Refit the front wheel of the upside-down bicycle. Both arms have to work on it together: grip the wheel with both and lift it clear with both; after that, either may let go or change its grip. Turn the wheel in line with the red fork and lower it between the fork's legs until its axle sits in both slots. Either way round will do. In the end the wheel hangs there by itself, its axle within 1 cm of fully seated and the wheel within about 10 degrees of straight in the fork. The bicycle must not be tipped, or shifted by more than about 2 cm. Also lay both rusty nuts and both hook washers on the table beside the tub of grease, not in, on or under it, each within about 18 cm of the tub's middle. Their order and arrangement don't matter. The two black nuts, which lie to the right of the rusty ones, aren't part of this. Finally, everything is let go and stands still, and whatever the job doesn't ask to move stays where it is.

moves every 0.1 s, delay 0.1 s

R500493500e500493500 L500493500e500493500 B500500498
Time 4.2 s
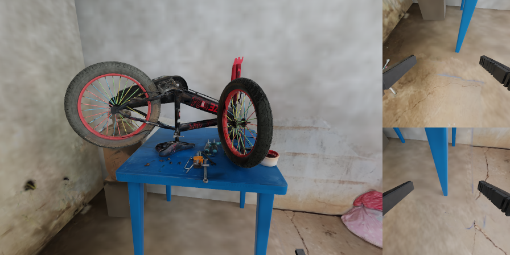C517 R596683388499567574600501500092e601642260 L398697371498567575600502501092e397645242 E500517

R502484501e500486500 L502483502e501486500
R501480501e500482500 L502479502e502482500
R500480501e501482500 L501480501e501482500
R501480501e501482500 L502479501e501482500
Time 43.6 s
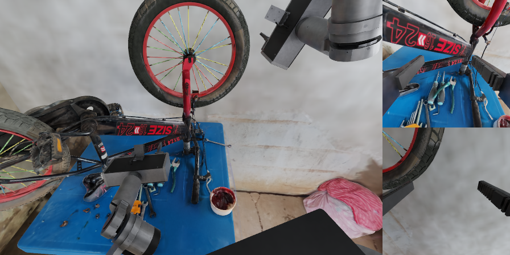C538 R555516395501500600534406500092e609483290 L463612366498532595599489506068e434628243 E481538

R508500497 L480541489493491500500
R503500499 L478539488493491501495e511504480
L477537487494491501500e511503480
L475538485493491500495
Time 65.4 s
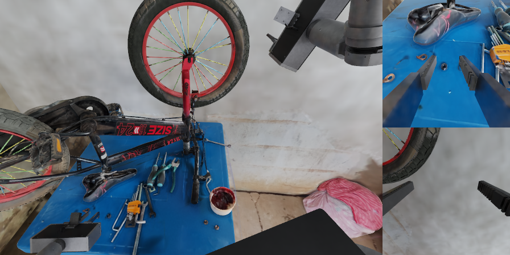C538 R559517394501500600534406499092e613484288 L404673337496562579600500505033e423638208 E481538

L472512510500494500500
L484513512500496500500
L493510509
L498505508
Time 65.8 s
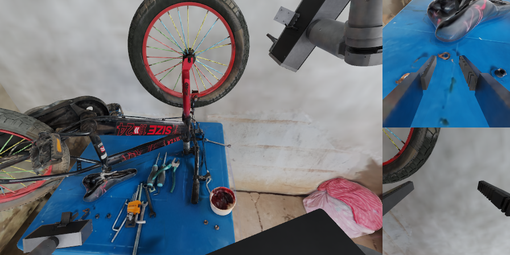C538 R559517394501500600534406499092e613484288 L393679341489562578599500513033e420638212 E481538

L499502504
hold
hold
hold
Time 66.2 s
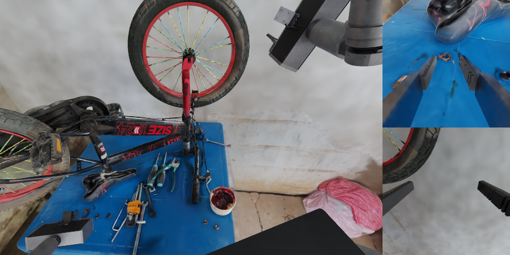C538 R559517394501500600534406499092e613484288 L393680342489562578599500514033e420638213 E481538

L497501503
L495504506
L496506507
L496506507
L497504507
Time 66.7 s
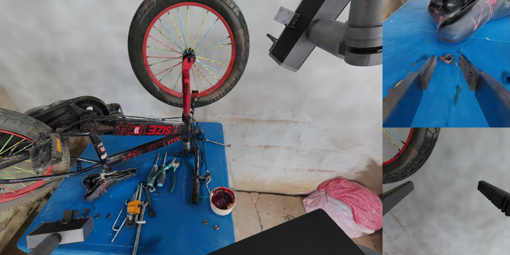C538 R559517394501500600534406499092e613484288 L391682344489562578599500514033e419638215 E481538

L499503507
L499503506
L499503506
L499504505
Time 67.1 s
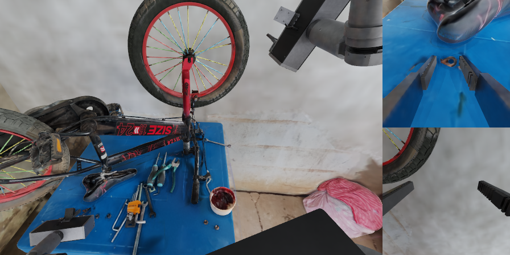C538 R559517394501500600534406499092e613484288 L390684347489562578599501514033e418638218 E481538

L499504503
L500503502
L500501502
hold
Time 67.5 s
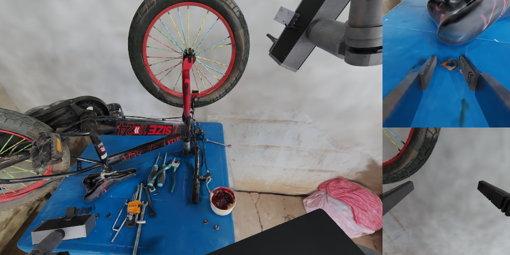C538 R559517394501500600534406499092e613484288 L390685349489561578599500514033e417638219 E481538

hold
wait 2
L500501500500500500495
L500501499500500500495
L500500499500500500493
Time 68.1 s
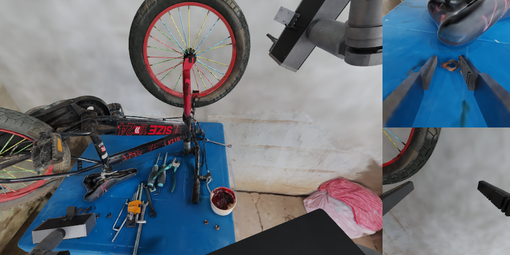C538 R559517394501500600534406499092e613484288 L390685349489561578599500514031e417638219 E481538

L500500500500501500493
L500500500500501500493
L500499500500500500493
L500499500500500500493
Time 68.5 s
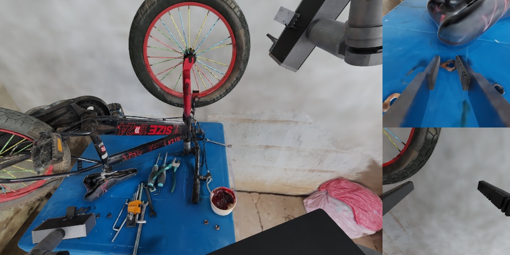C538 R559517394501500600534406499092e613484288 L390685349489561578599500514022e417638219 E481538

L500500500500500500493
L500500500500500500495
L500499500500500500495
L500497498500500500506
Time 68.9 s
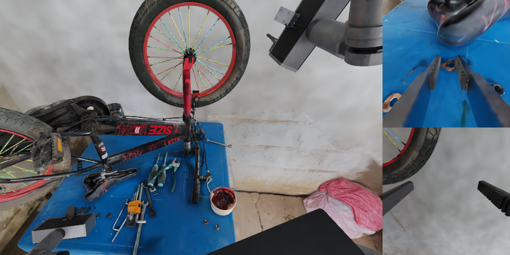C538 R559517394501500600534406499092e613484288 L390685349489561578599500514021e417638219 E481538

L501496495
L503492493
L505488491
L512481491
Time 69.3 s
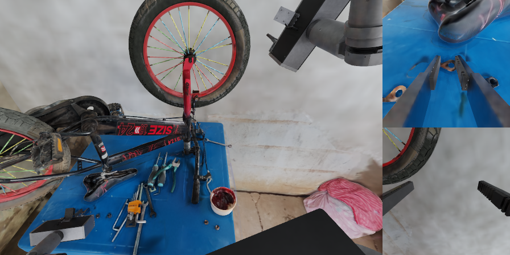C538 R559517394501500600534406499092e613484288 L390683346489562578599500514021e418638217 E481538

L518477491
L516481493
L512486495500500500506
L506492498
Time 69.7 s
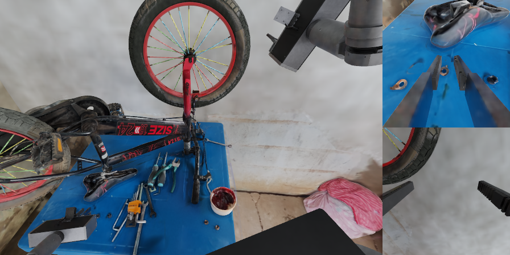C538 R559517394501500600534406499092e613484288 L397675343489562578599500514017e423638215 E481538

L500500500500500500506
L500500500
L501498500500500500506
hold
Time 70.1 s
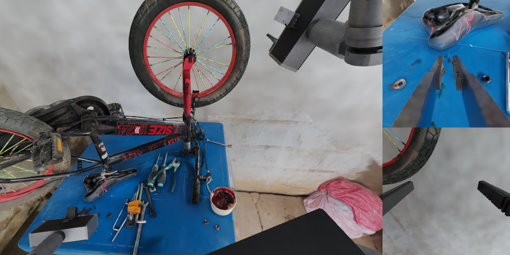C538 R559517394501500600534406499092e613484288 L398674343489562578599500514013e425638214 E481538

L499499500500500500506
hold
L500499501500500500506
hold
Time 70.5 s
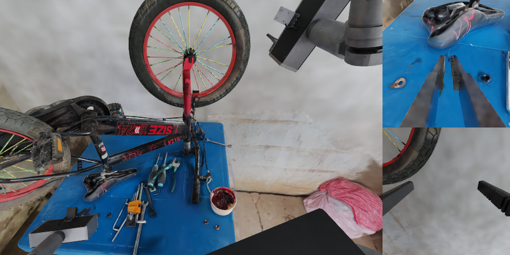C538 R559517394501500600534406499092e613484288 L398675343489562578599500514008e425638214 E481538

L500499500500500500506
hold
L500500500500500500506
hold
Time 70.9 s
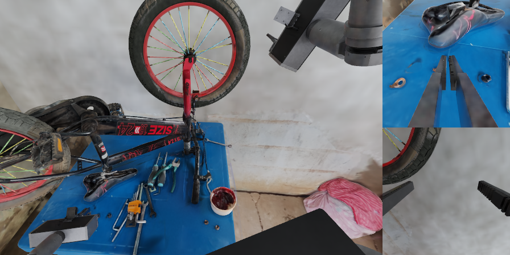C538 R559517394501500600534406499092e613484288 L398675342489562578599500514004e425638214 E481538

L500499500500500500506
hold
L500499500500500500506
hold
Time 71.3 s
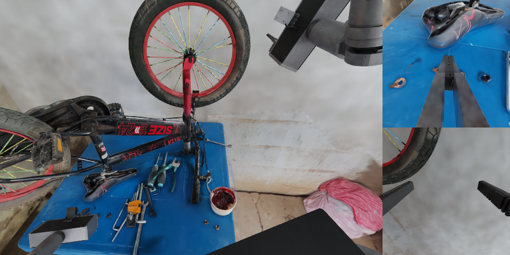C538 R559517394501500600534406499092e613484288 L398675342489562578599500514000e425638214 E481538

hold
L500500500500500500514
L500500500500500500508
hold
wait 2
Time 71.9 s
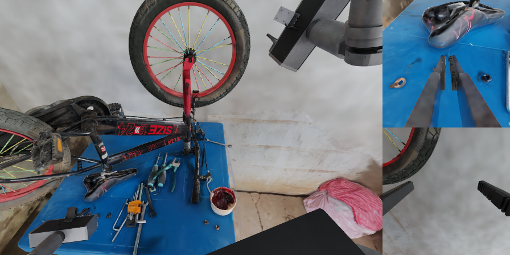C538 R559517394501500600534406499092e613484288 L398675342489562578599500514006e425638214 E481538

hold
hold
L500500500500500500515
L499499500500500500515
L497502498500500500525
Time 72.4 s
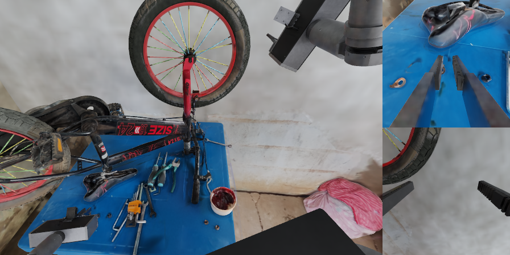C538 R559517394501500600534406499092e613484288 L398675342489562578599500514018e424638214 E481538

L495505497500501500518
L492507496500502500509
L491509495
L493507496500501501500
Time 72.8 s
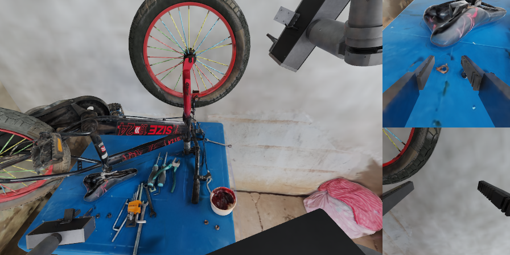C538 R559517394501500600534406499092e613484288 L396676342491562578599500512039e421638213 E481538

L494505497
L497503498
hold
hold
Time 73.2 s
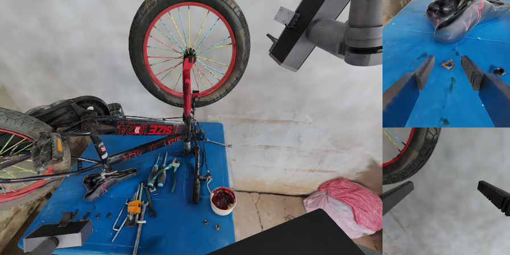C538 R559517394501500600534406499092e613484288 L394678340491562578599500511039e419638211 E481538

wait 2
L499503501
L499507501
L499508503
L499509506
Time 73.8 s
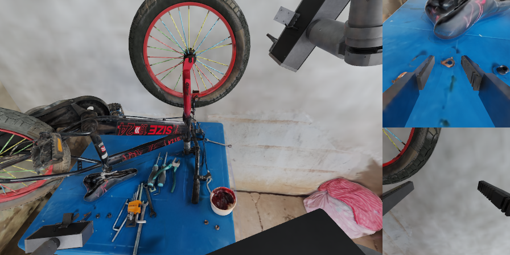C538 R559517394501500600534406499092e613484288 L394681341491562578599501511039e419638211 E481538

L499508508
L499506508
L500505504
L500504500
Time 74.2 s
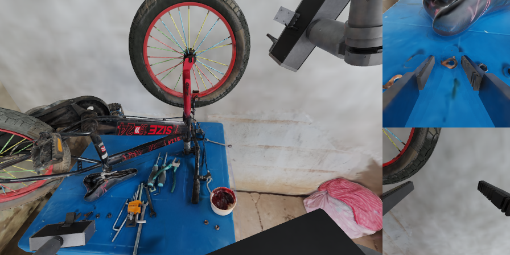C538 R559517394501500600534406499092e613484288 L393685343491562578599501511039e418638213 E481538

L500502499
L500501498
hold
hold
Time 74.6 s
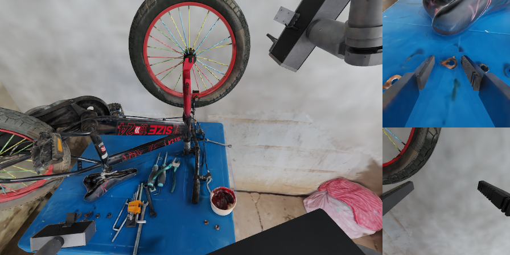C538 R559517394501500600534406499092e613484288 L393685343491561578599501511039e418638213 E481538

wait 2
L500498503
L499497505
L499500502
L500502499
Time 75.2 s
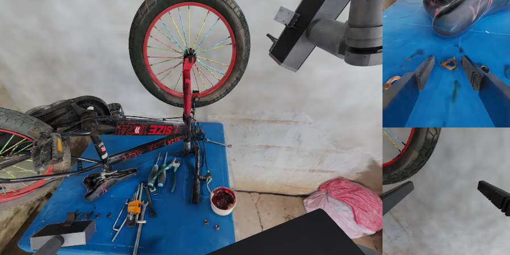C538 R559517394501500600534406499092e613484288 L393685344491562578599501511039e418638214 E481538

L500501499500501500495
L500500500500501500495
L500500500500500500493
L500499500500500500493
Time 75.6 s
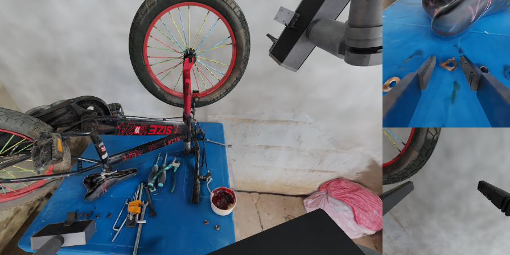C538 R559517394501500600534406499092e613484288 L393685344492561578599500510034e417638214 E481538

L500499500500500500493
L500500500500500500493
L500500500500500500493
L500499500500500500493
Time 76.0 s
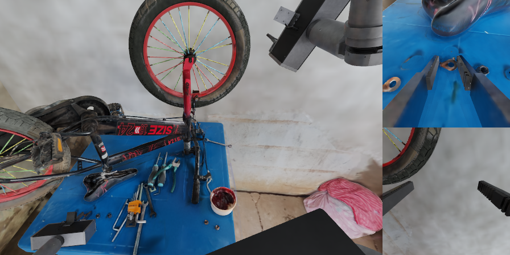C538 R559517394501500600534406499092e613484288 L393685344492561578599500510025e417638214 E481538

L500499500500500500493
L500500500500500500493
L500500500500500500493
L500500500500500500495
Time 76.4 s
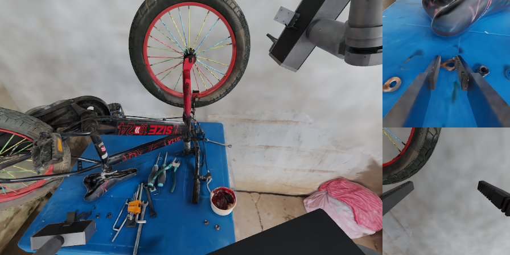C538 R559517394501500600534406499092e613484288 L393685344492561578599500511021e417638214 E481538

L500499500500500500506
hold
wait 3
L500498500
L500497500
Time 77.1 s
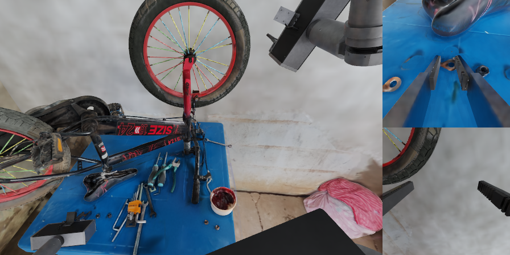C538 R559517394501500600534406499092e613484288 L393685344492562578599500511021e417638214 E481538

L500495500
L500493500
L500493500
L501495500
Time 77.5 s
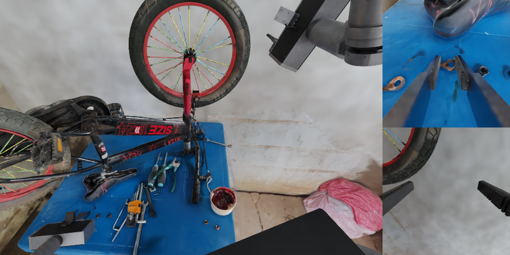C538 R559517394501500600534406499092e613484288 L393684344491562578599500511021e417638214 E481538

L501497500
hold
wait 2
L500497500
L500495500
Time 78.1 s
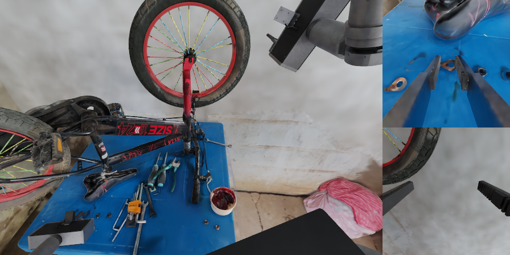C538 R559517394501500600534406499092e613484288 L393683344491562578599500511021e417638214 E481538

L500490496
L501486493
L505484490500501500500
L509482488
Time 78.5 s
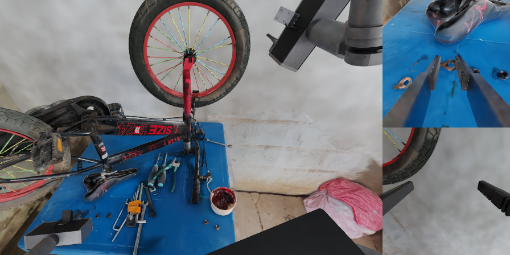C538 R559517394501500600534406499092e613484288 L394678342492562578599500511021e418638212 E481538

L519486490500504500500
L527489493500507500500
L534493497500508500500
L539495500500509500500
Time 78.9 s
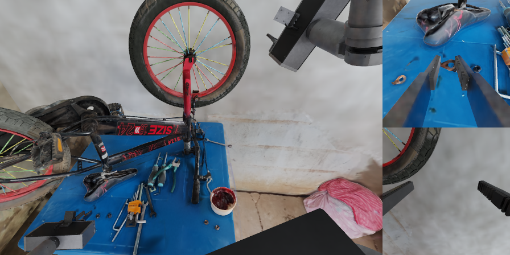C538 R559517394501500600534406499092e613484288 L403672338497561579600501503021e419639209 E481538

L541495501500509499500
L542495502500509499500
L541495502500510500500
L541495502500510500500
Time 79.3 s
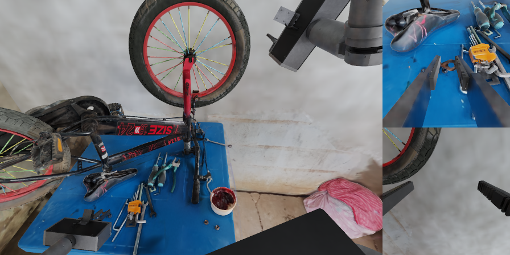C538 R559517394501500600534406499092e613484288 L421670339509562578599500489021e421638209 E481538

L541495502500509500500
L540495501500509500500
L541495501500510500500
L541496502500510500500
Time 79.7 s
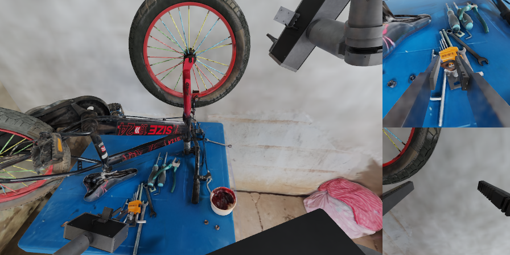C538 R559517394501500600534406499092e613484288 L438669339520562576597500474021e423638211 E481538

L541497502500509500500
L540498502500509500500
L540500502500510500500e498499512
L541503502500510500500e497499513
